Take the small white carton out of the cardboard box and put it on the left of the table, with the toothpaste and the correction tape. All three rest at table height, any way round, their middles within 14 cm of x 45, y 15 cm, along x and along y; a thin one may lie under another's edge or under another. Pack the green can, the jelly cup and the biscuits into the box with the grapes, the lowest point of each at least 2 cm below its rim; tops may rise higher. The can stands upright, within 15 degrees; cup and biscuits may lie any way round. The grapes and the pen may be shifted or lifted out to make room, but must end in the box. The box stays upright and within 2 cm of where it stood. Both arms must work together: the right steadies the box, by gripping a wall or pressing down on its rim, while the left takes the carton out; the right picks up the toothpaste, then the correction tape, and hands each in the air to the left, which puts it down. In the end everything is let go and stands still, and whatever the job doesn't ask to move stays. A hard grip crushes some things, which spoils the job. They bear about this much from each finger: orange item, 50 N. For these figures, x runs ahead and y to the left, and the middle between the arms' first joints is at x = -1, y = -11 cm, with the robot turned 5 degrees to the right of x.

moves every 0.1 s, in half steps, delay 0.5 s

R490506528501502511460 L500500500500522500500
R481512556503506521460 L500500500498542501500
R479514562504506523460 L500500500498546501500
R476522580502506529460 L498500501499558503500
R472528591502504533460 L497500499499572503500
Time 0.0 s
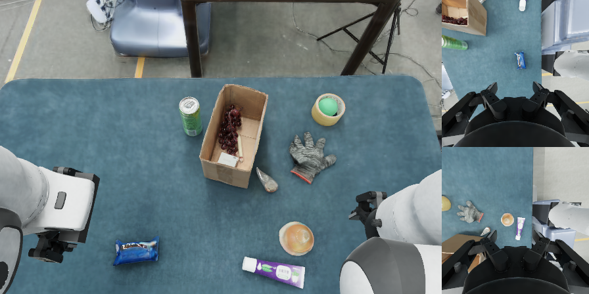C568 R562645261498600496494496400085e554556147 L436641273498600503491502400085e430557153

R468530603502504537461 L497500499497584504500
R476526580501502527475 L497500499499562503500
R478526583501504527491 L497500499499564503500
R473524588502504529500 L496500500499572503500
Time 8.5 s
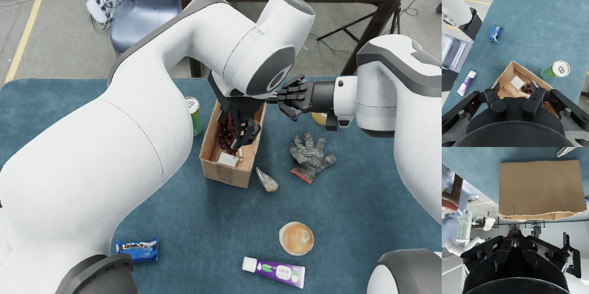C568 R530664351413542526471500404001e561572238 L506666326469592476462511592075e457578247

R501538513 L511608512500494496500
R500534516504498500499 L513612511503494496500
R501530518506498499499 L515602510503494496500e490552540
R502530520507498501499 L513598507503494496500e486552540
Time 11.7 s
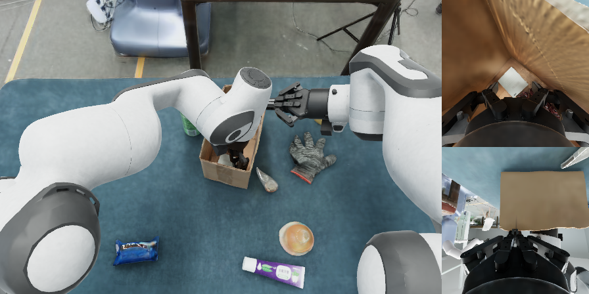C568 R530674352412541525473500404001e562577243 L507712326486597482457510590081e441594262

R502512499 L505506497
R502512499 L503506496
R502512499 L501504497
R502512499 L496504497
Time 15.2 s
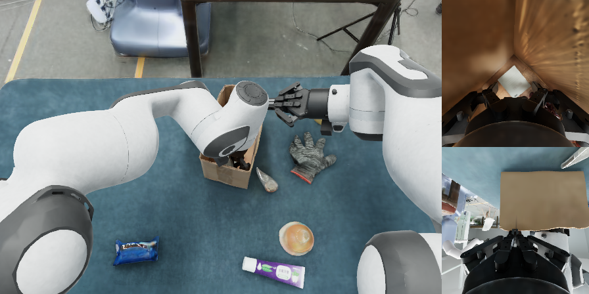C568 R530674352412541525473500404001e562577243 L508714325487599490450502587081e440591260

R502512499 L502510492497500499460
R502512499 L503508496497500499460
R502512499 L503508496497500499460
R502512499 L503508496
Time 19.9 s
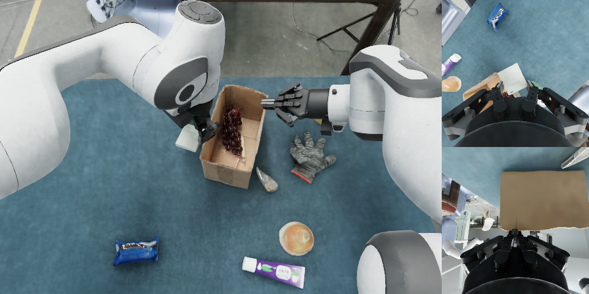C568 R530673353412541525473501404001e562577243 L483671330490598485428503569054e426570245

R505474365488502475538 L442526494503460498490
R503480361488502475525 L444530494504460500490
R502482387489502481513 L463516495503470498490
R502482387489500481500 L469520497503470498490
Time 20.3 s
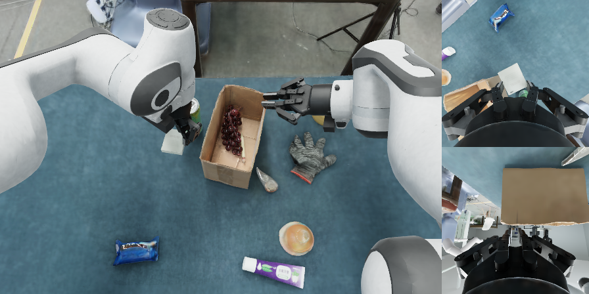C568 R531669350413543525474502404030e561573239 L472676330492598484417502555054e422569243

R505486385490500478500 L470528499503468498490
R507488377489500476500 L466540501503462498490
R504486395490502483500 L474532503503470496490
R503482391490502483500 L475540505502470495490
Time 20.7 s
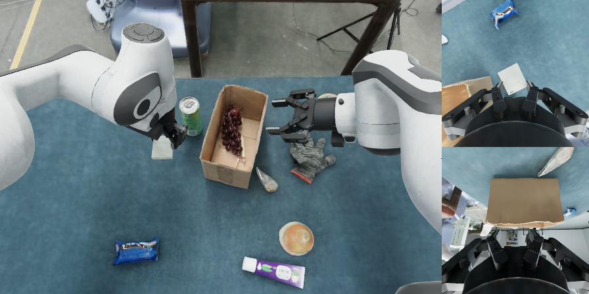C568 R532668336418552523474502404068e560565229 L464684329494598483408501539054e419569242

R505484385491502480500 L477548508502468495490
R506486375490502478500 L474558510502464495490e490520519
R504484395492502482500 L481546511502472495490e493516516
R502484392492502482500 L488550511503478496490
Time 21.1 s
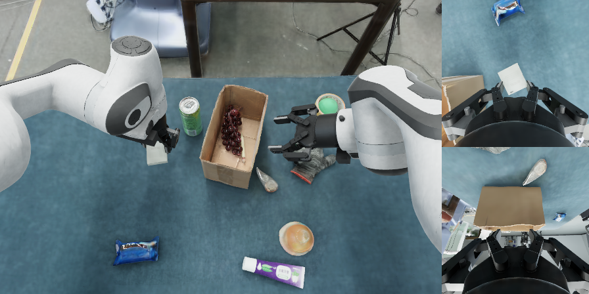C568 R533669325423560521475502403068e559559220 L458691328495599483403500525054e418570243

R504488388492502482500 L498554513503480496490
R506494378490502478500 L501562513503482496490
R502492396493502483500 L502548515503486496490
R501498394494502481500 L502538517503492498490
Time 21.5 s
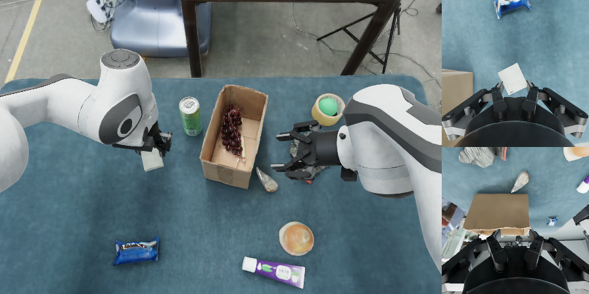C568 R534670312429567519475502403068e559554209 L452701328498599483401500510054e416573245

R502504392494500481500 L502528520504496500490
R503512382492500477500 L501524522
R500508402495502482500 L502514524
R501514403495502482500 L503506526
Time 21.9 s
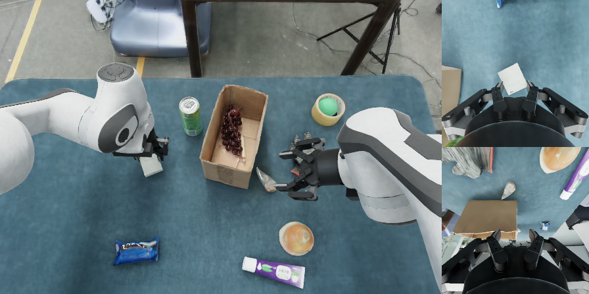C568 R535671301434573517476501403068e559551200 L451709327501598482400501503054e415576248

R502522401496502480500 L501498527
R503532393494502476500 L501496527
R501522410494502481500 L501496527
R502528412497502481500 L501496527
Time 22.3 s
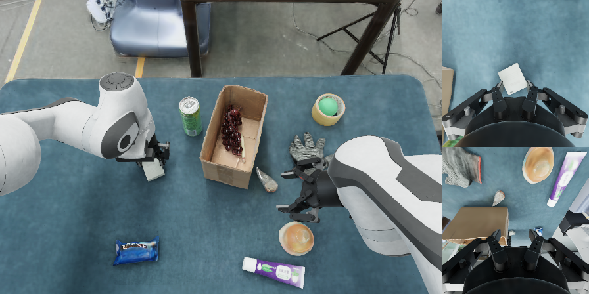C568 R536674290440579514477500403068e559549191 L451715326502598482400502501053e415578250

R504534413497502481500 L500496525
R506546408496502477500 L499498519
R502534421497502481500 L499498510
R501536419497502481500
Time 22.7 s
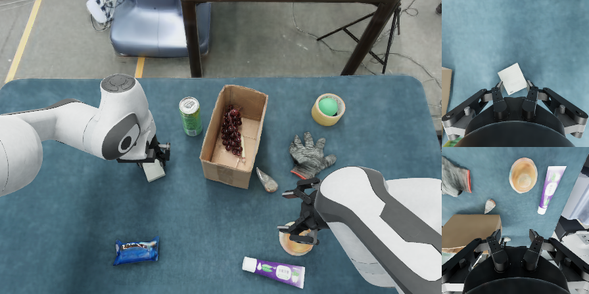C568 R536679279447584512477500403068e558549185 L451715326502598482400502501053e415579251

R501534424497502481500
R504536425497502481500
R501534428498502483500
R501520444500502488500
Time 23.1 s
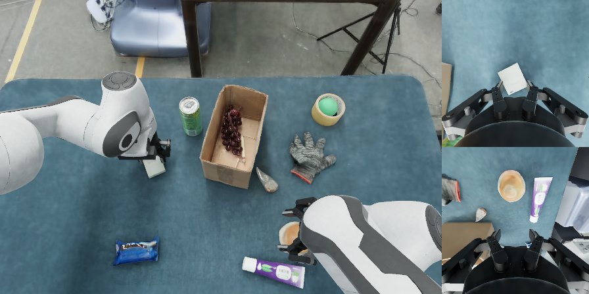C568 R537686269454588510477500403068e557548182 L451714329501599485400502501053e415580251

R500516454500504491500
R498512460501504493500
R499512462501504493500
R499512464501504493500
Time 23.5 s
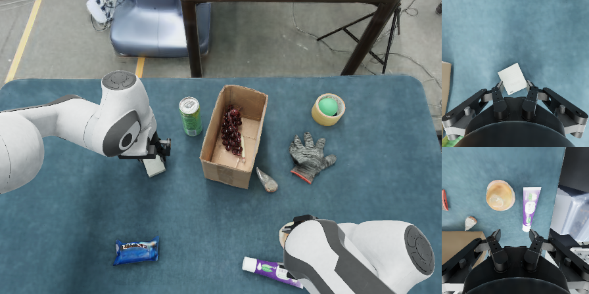C568 R538693261462592507479499402068e556548181 L451715330501599485400502501053e415580252

R499512466501504493500
R500512468501504493500
R500512468501504493500
R501512470501502493500
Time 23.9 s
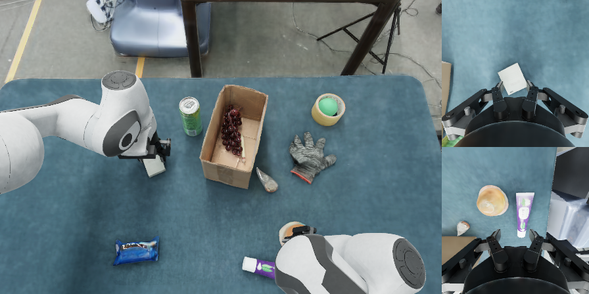C568 R538696257465593507479499402068e556548181 L451715330501599485400502501053e415580252

R509510475501502493500
R513508479
R514504483
R513502486
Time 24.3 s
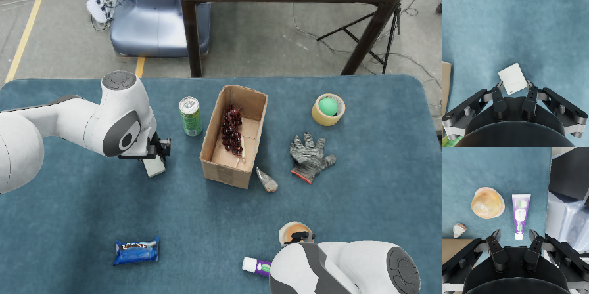C568 R537698254467594507478499402068e554548181 L451715330501599485400502501053e415580252

R512502484
R510502485
R508500486e507500487
R506498490
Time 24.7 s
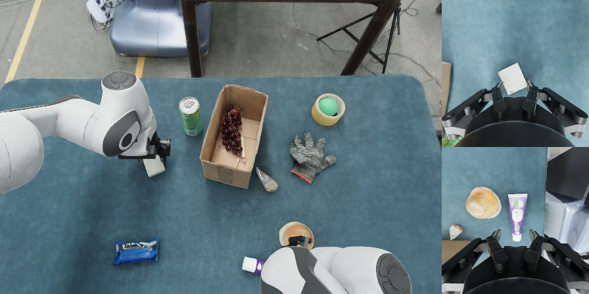C568 R537699252470595507478500403068e551549181 L451715329501599484400502501053e415580252

R503494496
R502492499
R501492502
R501494497e509500491
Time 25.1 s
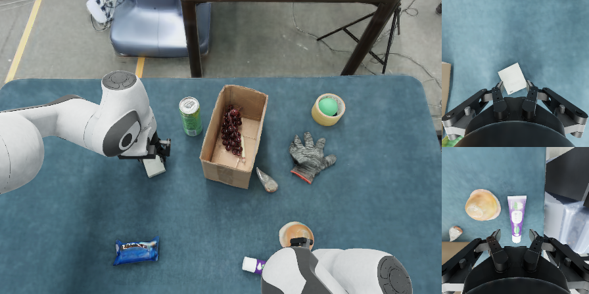C568 R538700251470595507477500403068e550549181 L451715329501599484400502501053e415580252

R500498496e510500494
R500502491e512500500
R499506487
R498508485
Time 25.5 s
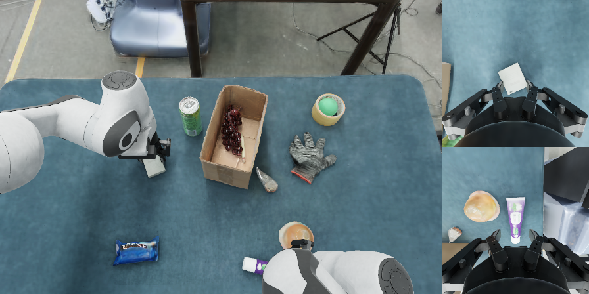C568 R538699251470595507477500403068e550549180 L451715329501599484400502501052e415580252

R499508487e508500507
R502508487e508500507
R503508489
R506508490
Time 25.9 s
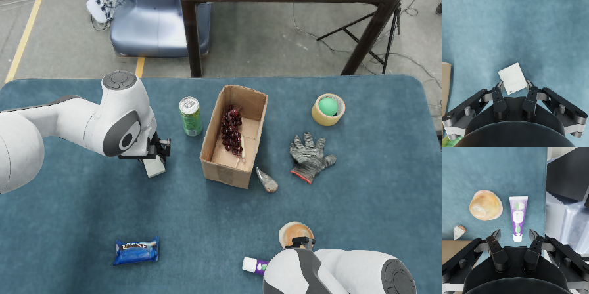C568 R538698252470595509477502403068e550549178 L452715329501599484400502501052e415580252

R506508490
R505506493
R505506493
R503506494
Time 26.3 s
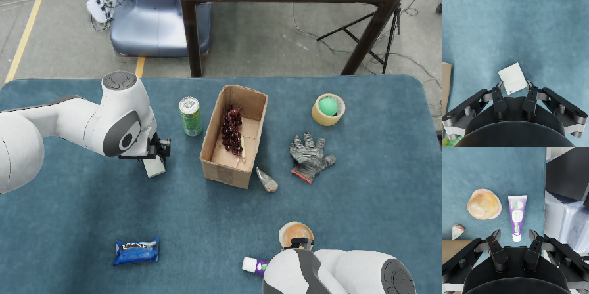C568 R538698252469595508477501403068e550549178 L451714329501599484400501501052e415580251

R503506494
R504506495
R503504496
R503504496
R503504498
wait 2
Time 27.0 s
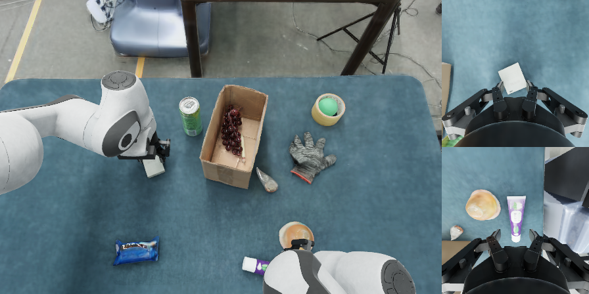C568 R538698251469595508477501403068e550549178 L451714329501599484400501501052e415580251

hold
hold
hold
R500500504
R498500505
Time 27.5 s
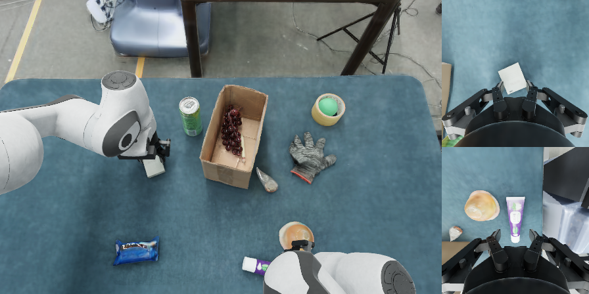C568 R538699250470595507477500403068e550549178 L451714329501599484400501501052e415580251

R499498507
R499496510
R497496511
R497494511
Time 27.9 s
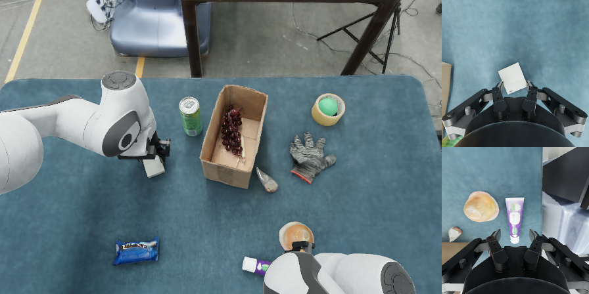C568 R539699250470595507477500403068e550549178 L451714329501599484400501501052e415580251

R495494512
R495494512e508500502
R495494512
R491516512 L501502502499500498527
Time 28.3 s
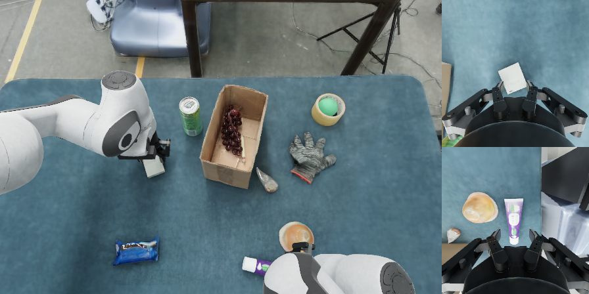C568 R539700249470595506477499403068e550549179 L451714329501599484400501501052e415580251

R488540511 L501502502499500498527
R483558511 L501502502499500498527
R483568514 L501502502499500498519
R482568521 L503472501499498498506
R483562528 L503442498
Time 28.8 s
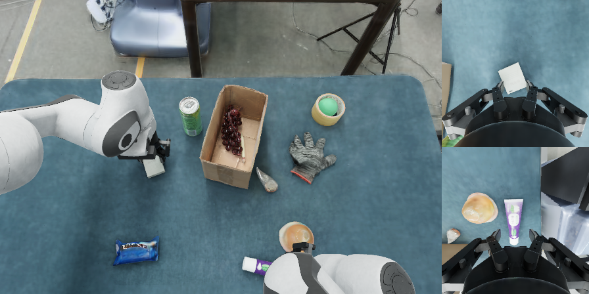C568 R539700249471595506477499403068e550549181 L451714329501599484400501501051e415580251

R484546529 L503434498
R487528530 L510418485495484498484
R487510530505500504500 L518410471492472498484
R489498529506500503500 L520422466492472498486
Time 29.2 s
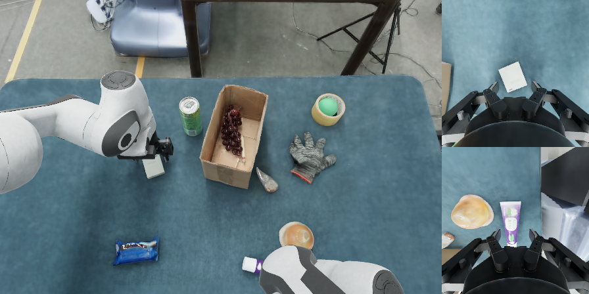C568 R538709247471596506477499403068e550550195 L451713329502599484400502501078e414578250

R489492529509500504500 L526426456489464497500
R489490529509500504500 L532430446486456496500
R490490528509500504500 L535430439486450496500
R491492525506498503500 L537428438486448496500
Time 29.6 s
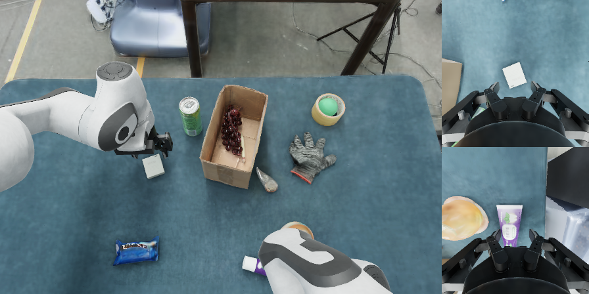C568 R538715247471596504477497403068e550553206 L453703328504598482400503494062e415574247

R491494516 L537426438486446496500
R492496507 L534424438485446494500
R496498500501500502460 L535422439485444494500
R498500497501500502460 L533424440487444493500
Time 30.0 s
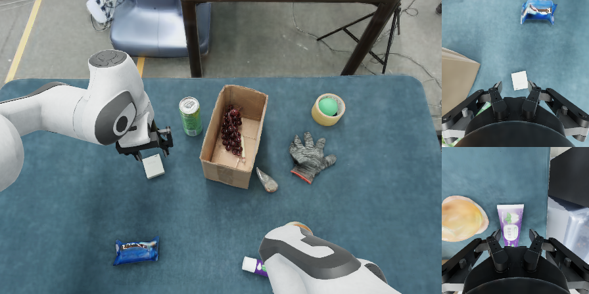C568 R538714248470595505477498403068e550553207 L457694323509597478403503476062e417569241

R498500497500500500460 L533424440487444493500
R499500498498500501460 L533424440489446492500
R499500498498500501462 L532424441492446493500
R499500498498500501462 L532424441492446493500
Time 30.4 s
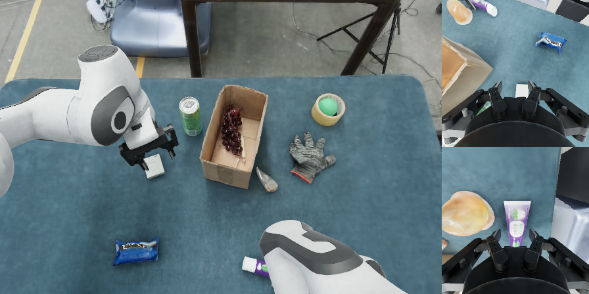C568 R537714251470595507478500403065e550553207 L464684315519595473413503451062e420563234

R501466497498500501462 L530424442492444493500
R501430497 L530424442493444492500
R490406510 L525430450497450495500
R478390522 L521438456498456497500
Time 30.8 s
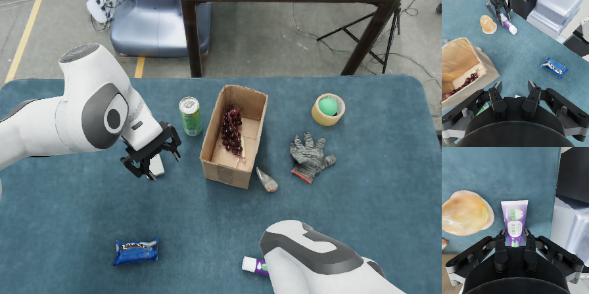C568 R537714251470595508478501403038e550553206 L470674308531591473430503429062e426556223

R472388527507504501490 L517442461498458497500
R482416517506504499490 L511456474501470497500
R477432520505504497490 L509460479503474496500
R473442526502502495490 L511460483502474495500
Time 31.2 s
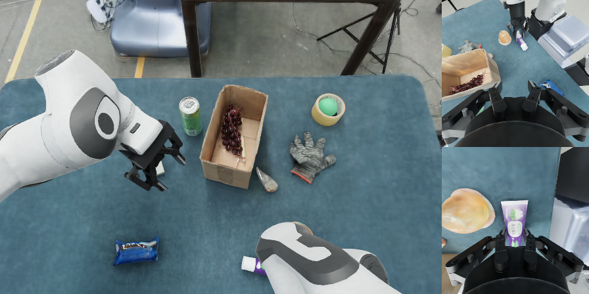C568 R536710252469595503479497402038e550551200 L476664300543587477451501413062e435551210

R463444536500502496490 L518458483501472493500e532502434
R469454535 L516462487503478494500e525502443
R465450544 L513468491504486495500
R463446548 L513474495504492495500
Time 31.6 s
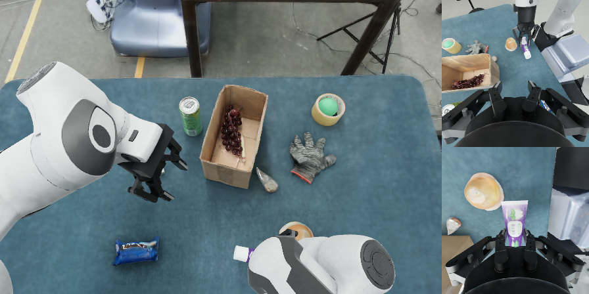C568 R530696257467594507479500402038e550549184 L478659294547586482465499406062e444550199

R457440554 L511478499504494495500
R465448544500504496490 L512480500504494495500
R463446545502504495490 L513482502506494494500
R463444548502504495490 L513480502506496494500
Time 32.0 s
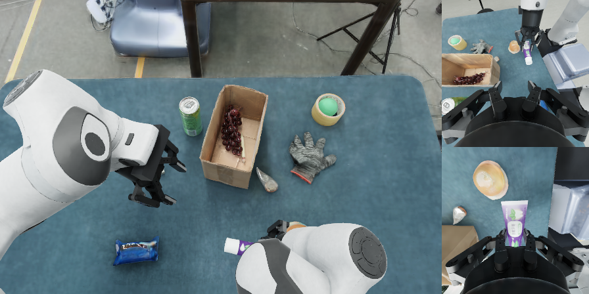C568 R523690262468594506479500402038e549549179 L479656292550586485475498403062e447550194

R456440552 L509484500505496497500
R465450544 L504488500
R463450545 L502494499
R464452547
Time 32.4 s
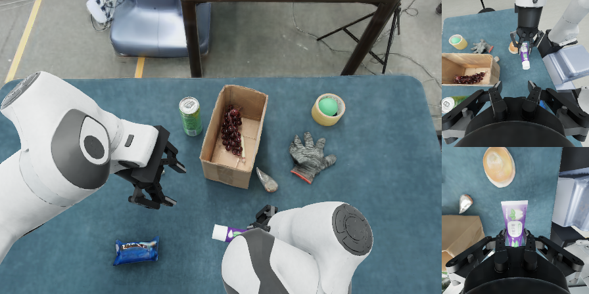C568 R516683269468594506479499402038e549549179 L480655292550585485476497403062e448550192

R464454547
R464458547 L498504501
R475474534 L499504503
R481482531 L499502503
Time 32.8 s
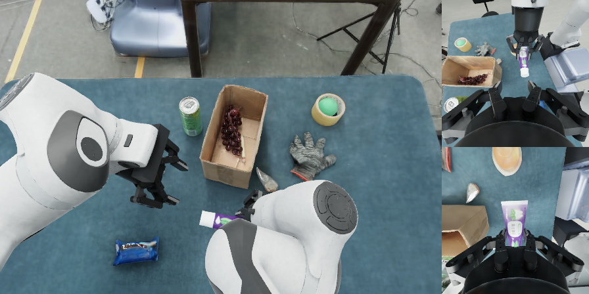C568 R509676276468594507479500402038e548549179 L481653292552585488478500402062e449550190

R483488528 L500502504
R485488527495504496490 L500502504
R485488527 L500502504
R488488523 L500502504
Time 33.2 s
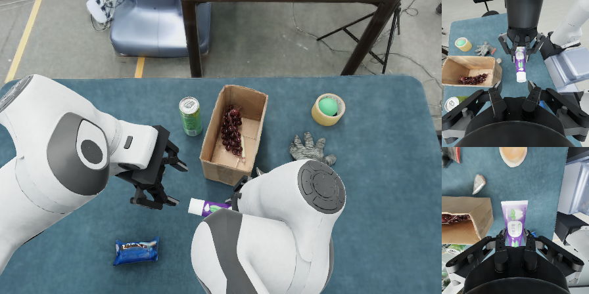C568 R503669281468594508479501402038e547549179 L481653291551585489478500402062e449550189

R489490522 L500502504
R491490521 L500502504
R490490519 L500502504
R492492518 L500502504
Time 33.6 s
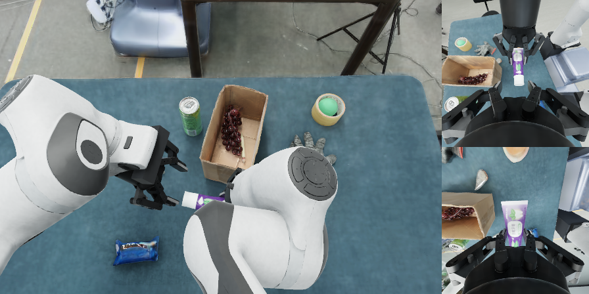C568 R501666284468594507479500402038e547549181 L481653291551585489478500402062e449550189

R494496515 L500502504
R498500513 L500502504
R501502511 L500502504
R503502510 L500502504
